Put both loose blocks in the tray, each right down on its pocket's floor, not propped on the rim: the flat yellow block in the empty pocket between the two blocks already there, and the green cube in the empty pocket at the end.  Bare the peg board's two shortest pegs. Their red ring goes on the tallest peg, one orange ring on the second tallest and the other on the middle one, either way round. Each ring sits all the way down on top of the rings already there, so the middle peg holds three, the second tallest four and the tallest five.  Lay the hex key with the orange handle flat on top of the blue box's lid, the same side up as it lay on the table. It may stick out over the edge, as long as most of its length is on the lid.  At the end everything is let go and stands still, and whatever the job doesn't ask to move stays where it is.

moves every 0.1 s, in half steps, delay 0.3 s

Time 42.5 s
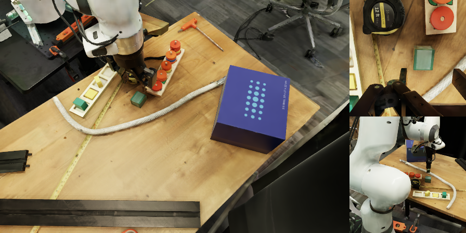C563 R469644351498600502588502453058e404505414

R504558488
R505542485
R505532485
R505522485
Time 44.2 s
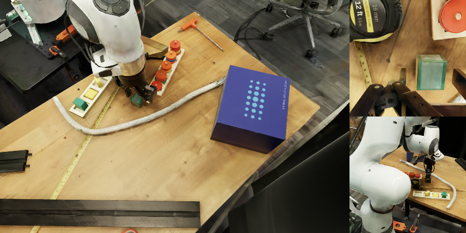C563 R468660350500600501587500451058e410512407

hold
hold
hold
hold
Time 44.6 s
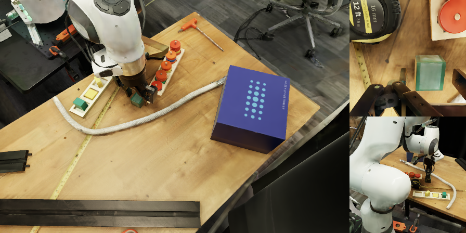C563 R469660350500600500587500451058e410512407

R498498501500500500460
R498498501500500500460
R498498501500500500460
R499498503500500500460
R499498503500500500461
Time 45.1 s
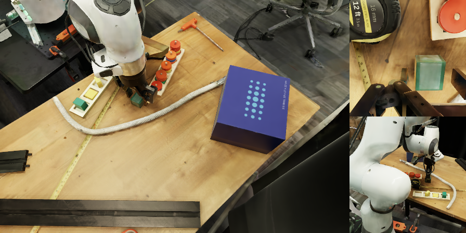C563 R469660350500600500587500451047e410512407

R499498503500500500465
R499498503500500500466
R499498503500500500466
hold
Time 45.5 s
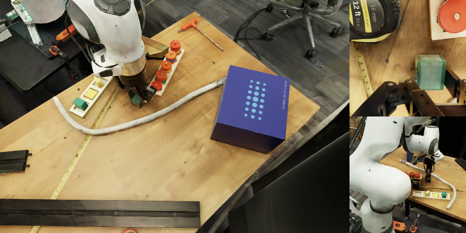C563 R469660350500600500587500451034e410512407

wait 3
R498494501
R498488501
R498474501
R496462501
R494442506
R487428511
R475412526
R463404539503498503490
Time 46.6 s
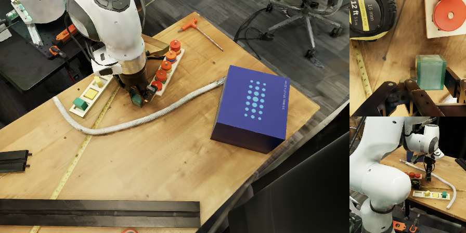C563 R470656349501600499587499451034e408510409

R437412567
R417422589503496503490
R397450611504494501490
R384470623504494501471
